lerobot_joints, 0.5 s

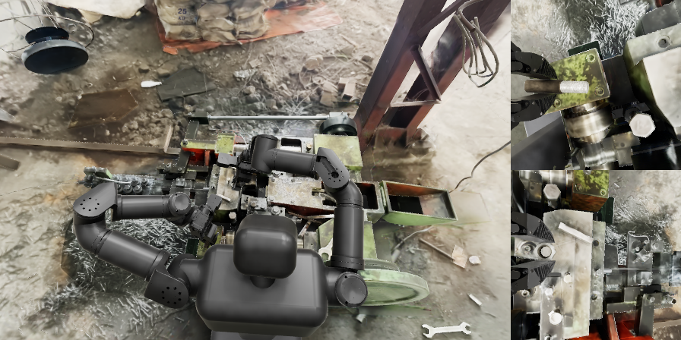R joints 70 -176 -75 -81 -76 53 33, 450 133 77, -1 35 -94, 100 4 0, 26. L joints -143 66 -156 -146 156 33 60, 216 222 13, 0 0 -100, -30 -95 0, 22. Camera -179 20 1173, 55 2 -84, 6 -100 1
{"right_j1.pos": 70.0, "right_j2.pos": -175.9, "right_j3.pos": -74.6, "right_j4.pos": -81.4, "right_j5.pos": -76.3, "right_j6.pos": 53.2, "right_j7.pos": 33.1, "right_grip.pos": 28, "left_j1.pos": -142.5, "left_j2.pos": 65.7, "left_j3.pos": -155.6, "left_j4.pos": -146.2, "left_j5.pos": 156.0, "left_j6.pos": 32.5, "left_j7.pos": 60.1, "left_grip.pos": 23}

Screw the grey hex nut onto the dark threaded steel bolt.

{"right_j1.pos": 71.1, "right_j2.pos": -173.4, "right_j3.pos": -75.7, "right_j4.pos": -83.9, "right_j5.pos": -72.1, "right_j6.pos": 51.5, "right_j7.pos": 35.8, "right_grip.pos": 0, "left_j1.pos": -142.7, "left_j2.pos": 64.7, "left_j3.pos": -154.3, "left_j4.pos": -145.3, "left_j5.pos": 156.0, "left_j6.pos": 34.5, "left_j7.pos": 58.6, "left_grip.pos": 0}
